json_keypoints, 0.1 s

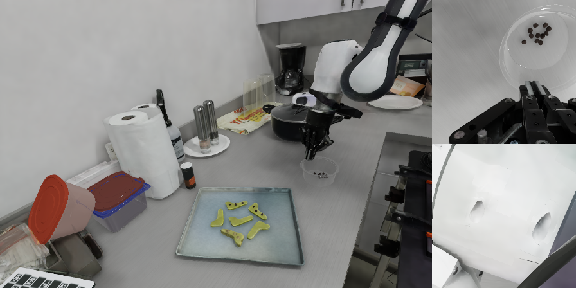R 439 -48 88, 12 14 -98, -85 52 -3, 6. Camera 251 594 488, 60 -66 -45, -77 -62 -13
{"arm": {"points": [425.6, -64.9, 205.9, 450.6, -55.0, 88.3, 428.3, -41.4, 87.6]}}

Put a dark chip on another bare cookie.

{"arm": {"points": [414.7, -21.1, 227.3, 432.2, -17.5, 108.3, 414.5, -8.1, 107.6]}}
